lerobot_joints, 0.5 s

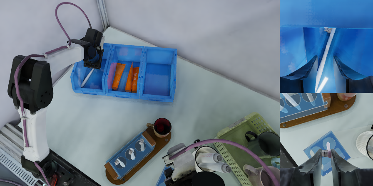R joints 40 65 57 -39 -12 -11, 212 -93 196, 39 58 -71, 83 -56 -1, 14. L joints 12 130 97 -32 -17 -5, 477 453 25, 35 36 -87, 40 -89 -21, 25. Camera 149 -28 770, 38 24 -89, 52 -86 -2
{"right_j1.pos": 40.3, "right_j2.pos": 64.8, "right_j3.pos": 57.0, "right_j4.pos": -39.2, "right_j5.pos": -11.7, "right_j6.pos": -11.3, "right_grip.pos": 16, "left_j1.pos": 11.9, "left_j2.pos": 129.6, "left_j3.pos": 97.0, "left_j4.pos": -32.5, "left_j5.pos": -16.8, "left_j6.pos": -5.5, "left_grip.pos": 30}

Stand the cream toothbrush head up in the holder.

{"right_j1.pos": 40.2, "right_j2.pos": 65.6, "right_j3.pos": 56.1, "right_j4.pos": -41.4, "right_j5.pos": -10.9, "right_j6.pos": -11.7, "right_grip.pos": 0, "left_j1.pos": 11.9, "left_j2.pos": 129.6, "left_j3.pos": 96.9, "left_j4.pos": -32.5, "left_j5.pos": -16.5, "left_j6.pos": -5.3, "left_grip.pos": 0}
